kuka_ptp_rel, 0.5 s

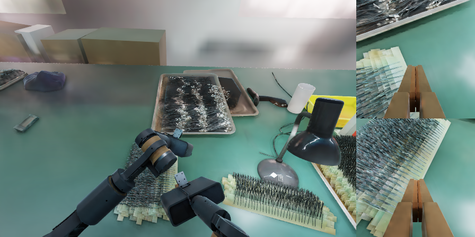R joints 149 -109 27 98 -10 -93 -141, 536 -5 63, 64 31 -70, 44 -90 1, 0. L joints -146 -118 138 -80 14 82 -26, 705 -7 65, 58 -29 -76, -44 -90 1, 0. Base. Camera 266 0 573, 77 -1 -64, 0 -100 1

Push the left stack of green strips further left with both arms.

R: PTP_REL {A1 -3.55, A2 0.93, A3 0.93, A4 -5.42, A5 -2.17, A6 7.92, A7 -0.63}
L: PTP_REL {A1 1.57, A2 1.61, A3 -0.71, A4 4.04, A5 0.26, A6 -5.96, A7 0.20}
